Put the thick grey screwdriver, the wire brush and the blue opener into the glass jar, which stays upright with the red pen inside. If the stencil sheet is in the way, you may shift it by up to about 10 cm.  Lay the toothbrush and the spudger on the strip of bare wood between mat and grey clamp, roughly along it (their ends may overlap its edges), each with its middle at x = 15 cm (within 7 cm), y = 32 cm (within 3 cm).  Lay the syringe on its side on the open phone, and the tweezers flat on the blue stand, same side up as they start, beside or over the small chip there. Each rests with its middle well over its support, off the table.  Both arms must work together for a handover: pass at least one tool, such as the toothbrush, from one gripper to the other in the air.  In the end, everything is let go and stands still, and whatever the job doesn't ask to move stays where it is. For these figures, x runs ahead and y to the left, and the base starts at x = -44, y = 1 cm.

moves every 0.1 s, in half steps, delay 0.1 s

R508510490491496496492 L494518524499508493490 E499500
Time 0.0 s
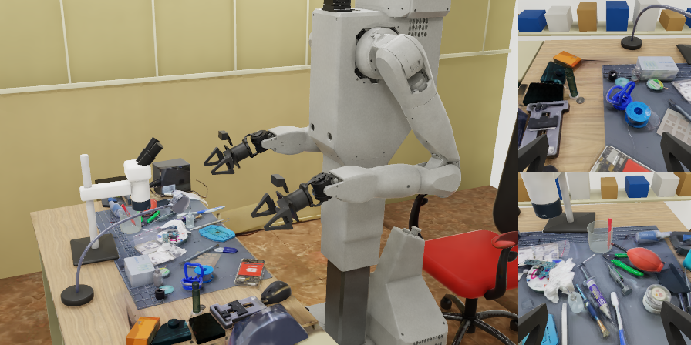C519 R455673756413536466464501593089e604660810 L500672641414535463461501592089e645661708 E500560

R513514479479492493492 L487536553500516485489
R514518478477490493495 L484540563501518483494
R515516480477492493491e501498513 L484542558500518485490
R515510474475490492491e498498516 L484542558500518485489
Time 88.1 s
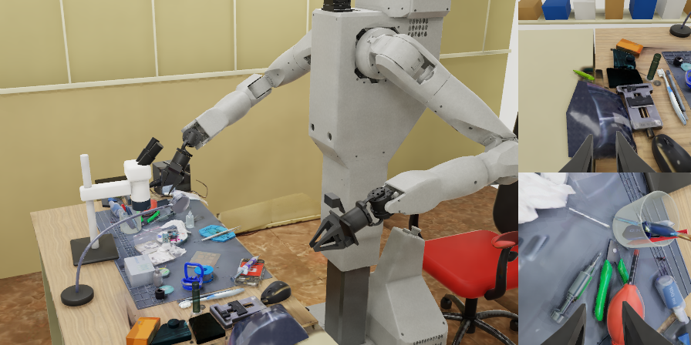C519 R416693748456583465410457511028e501626854 L534667592416542465462500592018e676635661 E500560

R529524525481528483500
R527526524481526483500
R528530522480526481500
R517534516480526481500
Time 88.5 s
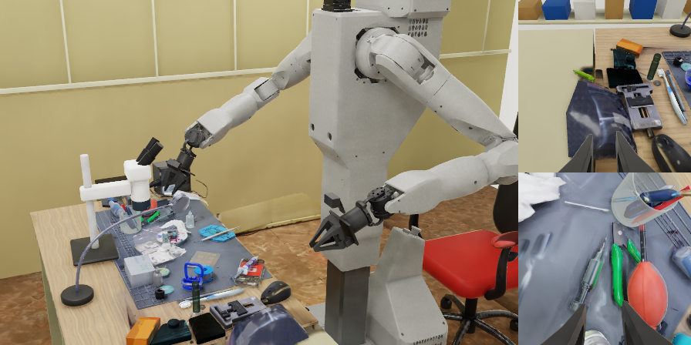C519 R419695753457582462411470534028e509631856 L534667592416542465462500592018e676635661 E500560

R506536511482528482500
R497538501482528482500
R495532491481526483500
R499524491488516488500
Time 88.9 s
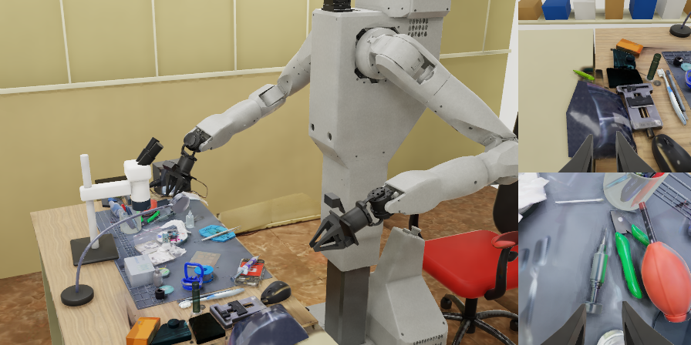C519 R419700755459582459417486554028e515637854 L534667592416542465462500592018e676635661 E500560

R502520490492510492500e500508489
R497514492494508493500e492500494
R491510496495506496500
R479502498494508498500
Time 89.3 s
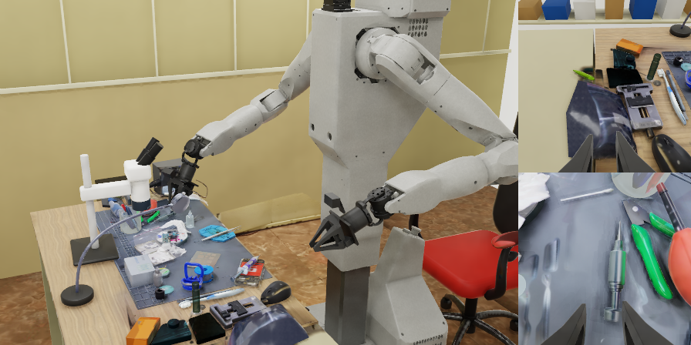C519 R422707753463583458421496561028e517641851 L534667592416542465462500592018e676635661 E500560

R483504493494508498500
R491510490493508495500
R498508488495504496500e491496496
R499504493e488492504
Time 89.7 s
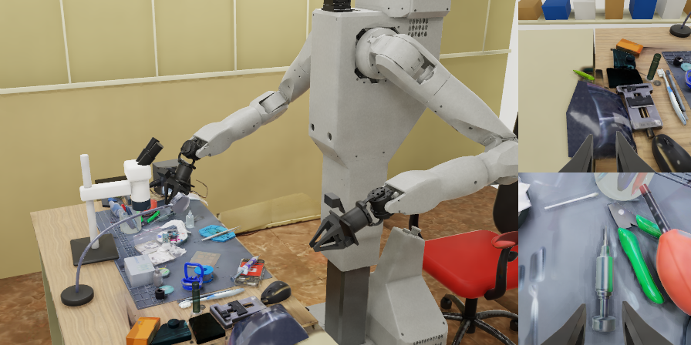C519 R419708753462582457424499565028e517642849 L534667592416542465462500592018e676635661 E500560

R493494501
R484488506
R490490504
R493494501
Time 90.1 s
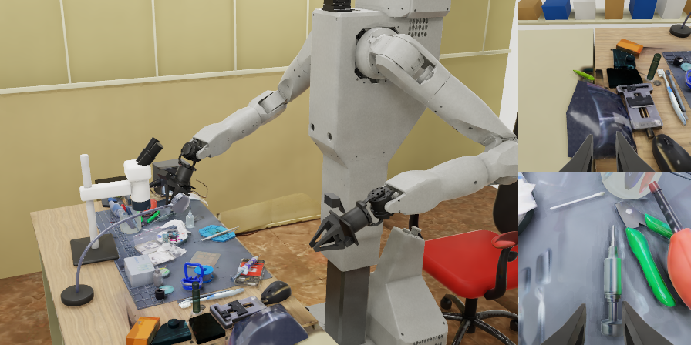C519 R419708751463582457424500565028e516641849 L534667592416542465462500592018e677635661 E500560

R497498501
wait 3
R491508501
R486514498500502500500
R484516498
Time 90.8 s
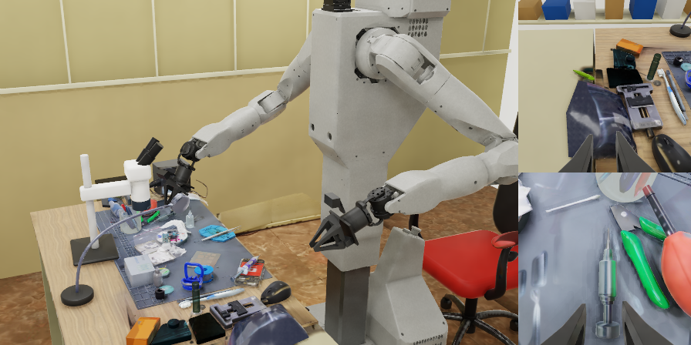C519 R417708753462582457425499566028e515641849 L534667592416542465462500592018e677635661 E500560

R490514494498502499500
R497514486
R499514487e487496495
R499514487e484492498
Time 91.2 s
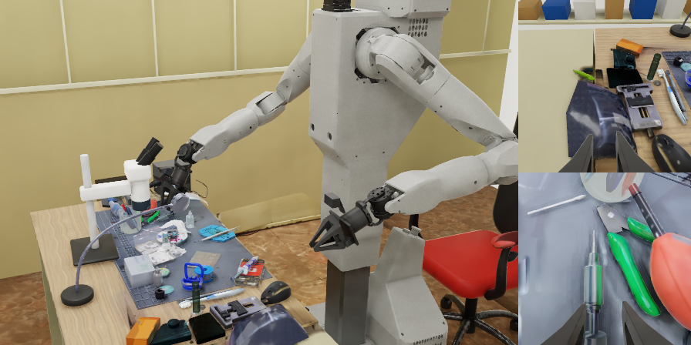C519 R415711752461582458426499567028e514642847 L534667592416542465462500592018e677635661 E500560

R495510491
R489502500
R493500501
hold
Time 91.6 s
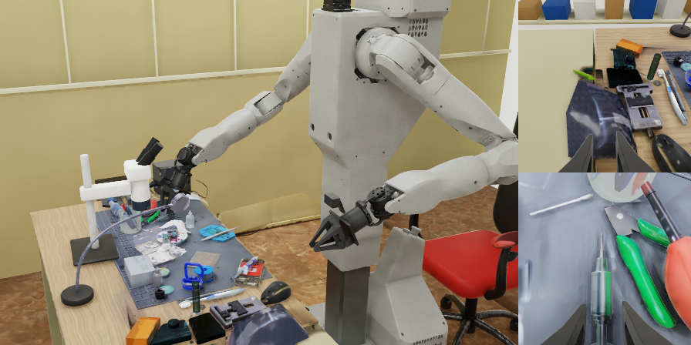C519 R415713750462582457425500566028e512641846 L534667592416542465462500592018e676635661 E500560

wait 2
R499510493
R496516488
R493520486
R495524481
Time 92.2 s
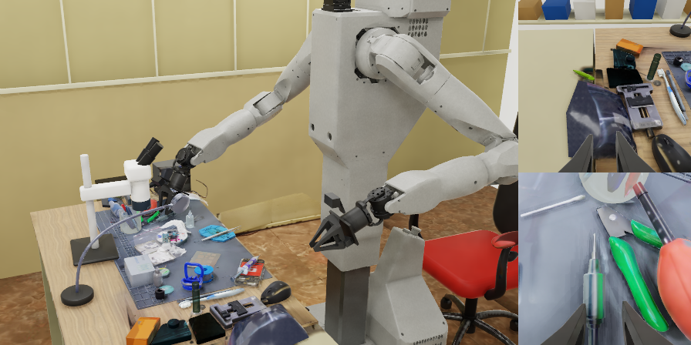C519 R413714750461582458426499567028e512642844 L534667592416542465462500592018e676635661 E500560

R497522486
R498512490
R498502495499498502492e491494501
R500498496499498502492e491492505
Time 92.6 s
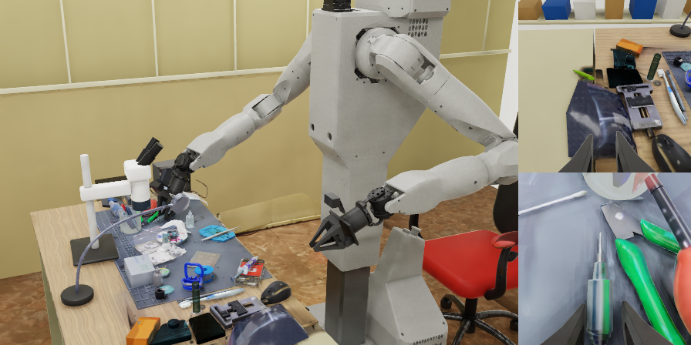C519 R413718748461582458425499567027e511643842 L534667592416542465462500592018e676635661 E500560

R498498499500500500485
R496498505500500500487
R498500504500500500488
R499500502500500500492
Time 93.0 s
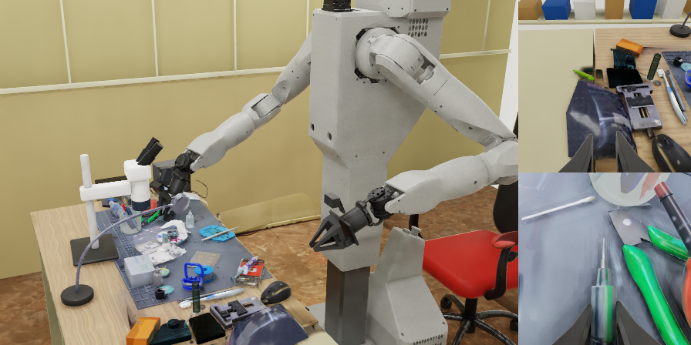C519 R413718747461581457425499566018e510643842 L534667592416542465462500592018e676635661 E500560

R500500500501500498492
R505478504500500500492
R510456508
R512442514
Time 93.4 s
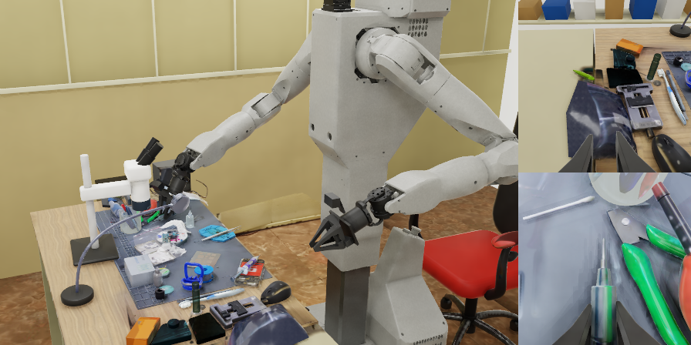C519 R413715747462581457425500566018e510642843 L534667592416542465462500592018e676635661 E500560

R511446520
R509472515
R508498506
R506508502
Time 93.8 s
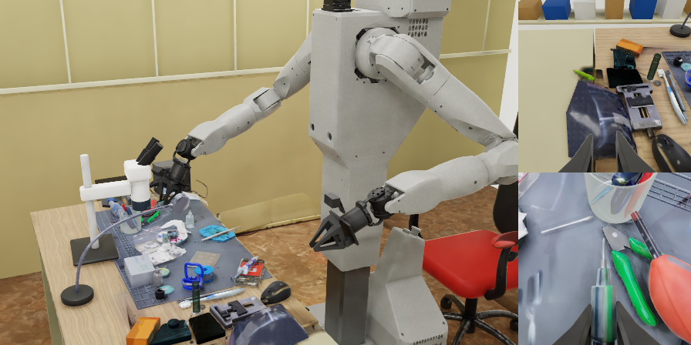C519 R413705750460581456425498566018e510638848 L534667592416542465462500592018e676635661 E500560

R507506499
R505506498
R503504497
R503502497
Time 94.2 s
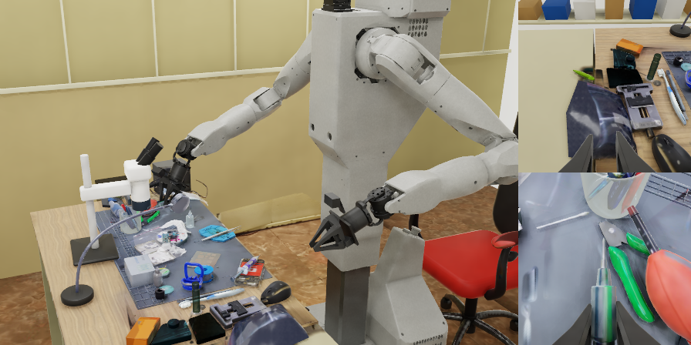C519 R414706751460581457425498566018e511638849 L534667592416542465462500592018e676635661 E500560

hold
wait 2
R497484497506488507490
R492470492511476515490
R489464489512470522490
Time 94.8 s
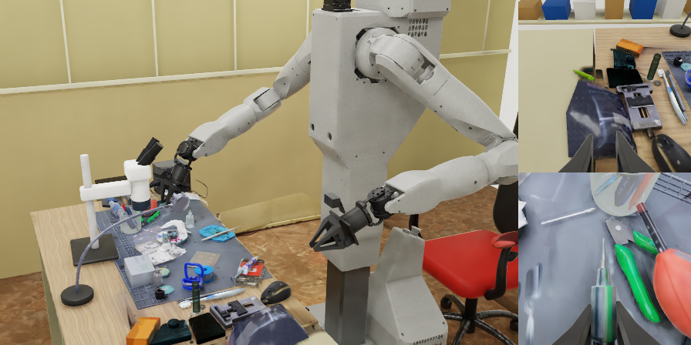C519 R416707749462582457422496562018e510637849 L534667592416542465462500592018e676635661 E500560

R468454498513472527490
R471460501514472528490
R480468496515470526490
R484470491514470523490
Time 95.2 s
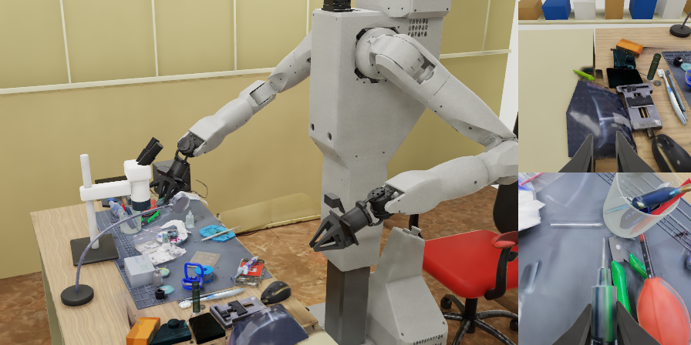C519 R413701748457579457413476543018e505631851 L534667592416542465462500592018e676635661 E500560

R483472493515470521490
R479468493516472524490
R475464492515472526490
R478468491515472526490
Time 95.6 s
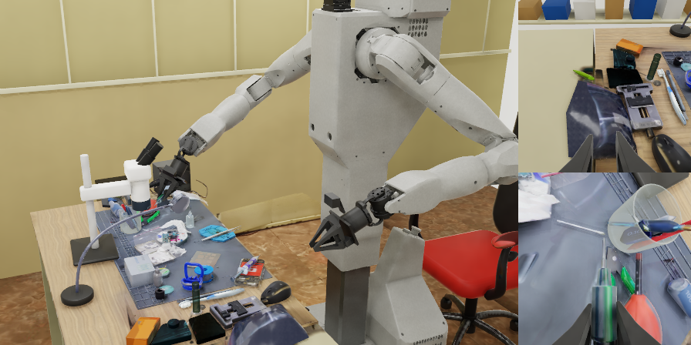C519 R412698746454577456411459520018e500626853 L534667592416542465462500592018e676635661 E500560

R482470490516472524490
R484472491518472525490
R482470490518472525490
R480468492518472525490
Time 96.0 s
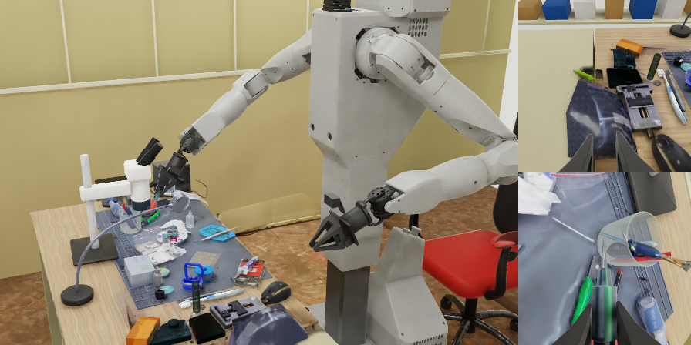C519 R409694744451575456418443496018e496622853 L534667592416542465462500592018e676635661 E500560

R480470492518472525490
R480472492518472525490
R480472490518474525490
R480474490519474523490
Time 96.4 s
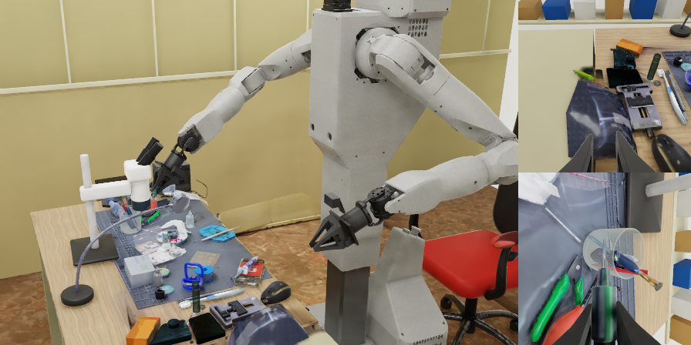C519 R407690742447572455432432472018e493618852 L534667592416542465462500592018e676635661 E500560

R481474488519474523490
R479474489520474526490
R478474491520474526490
R480476490520474524490
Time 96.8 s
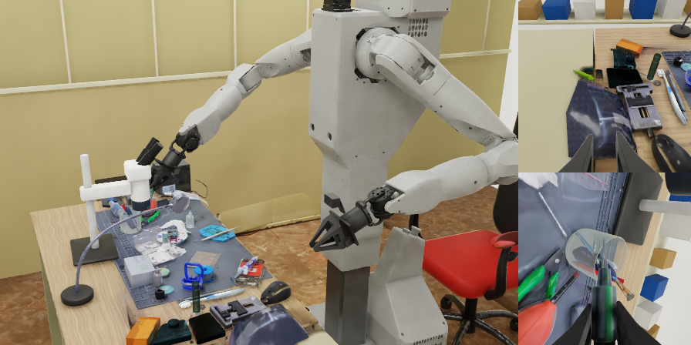C519 R404686739444569454451428451018e490615851 L534667592416542465462500592018e676635661 E500560

R479476489520476524490
R479476489520476524490
R479478489522476524490
R479480487522476524490
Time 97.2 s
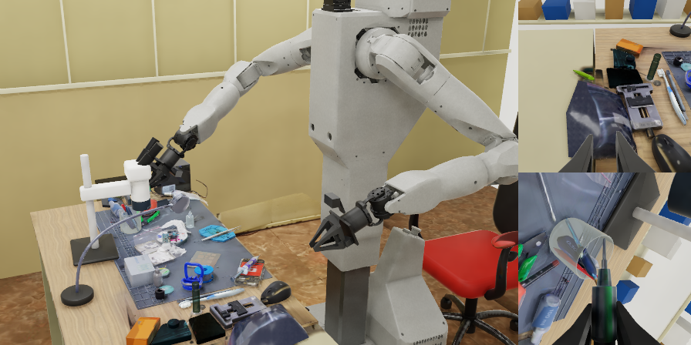C519 R402683737441567454474430433018e487612850 L534667592416542465462500592018e676635661 E500560

R478480486522476524490
R479482483522476524490
R477482482522478524490e489498485
R477484482522478524490e489500485
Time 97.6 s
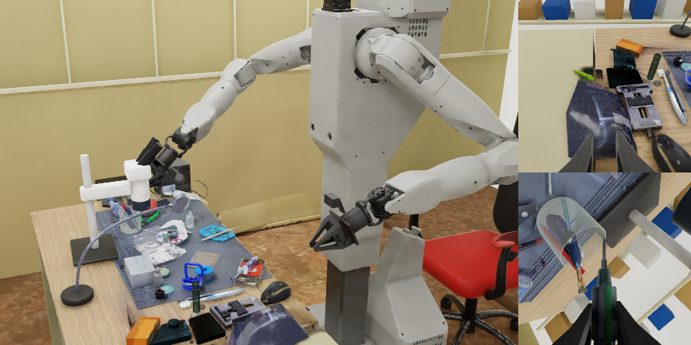C519 R398680734438564454498440420018e484610848 L534667592416542465462500592018e676635661 E500560

R480488481522478524490
R483494484523478523490
R479490483522478524490
R477490482522478524490
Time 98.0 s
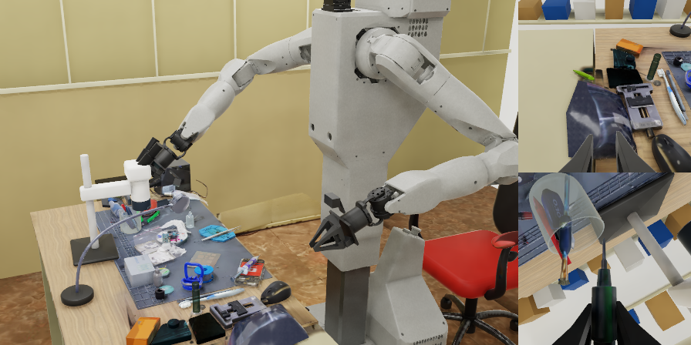C519 R396680731436561454521456413018e481609845 L534667592416542465462500592018e676635661 E500560

R476490479524478525490
R476494479524478525490
R480498481523480523490
R486498488514488514490
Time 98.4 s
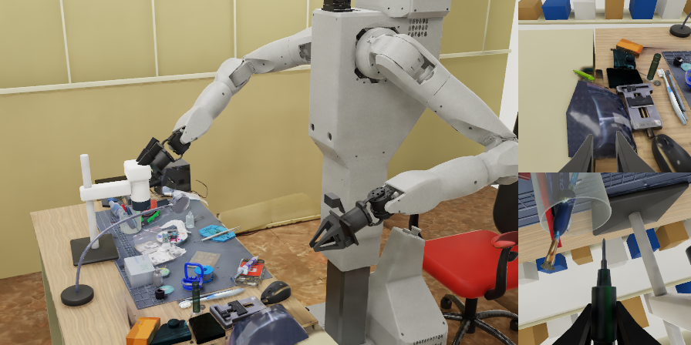C519 R392679728433558454541477412018e479608841 L534667592416542465462500592018e676635661 E500560

R490500492508494508490
R492506494508494508490
R491508496509492510490
R494512493510492508490
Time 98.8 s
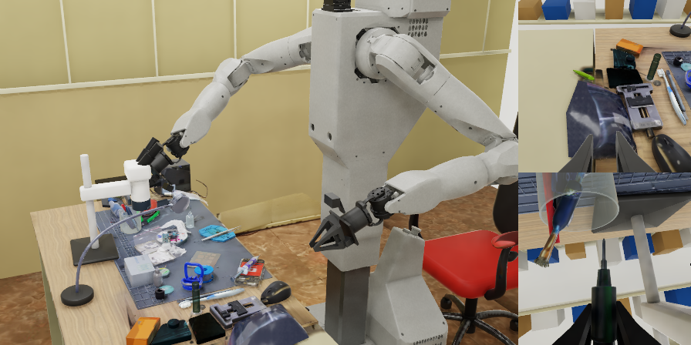C519 R391681726432556454547486413018e477608839 L534667592416542465462500592018e676635661 E500560

R493510495510494508490
R492502494506496507490e503512493
R495498496e505512498
R496498500
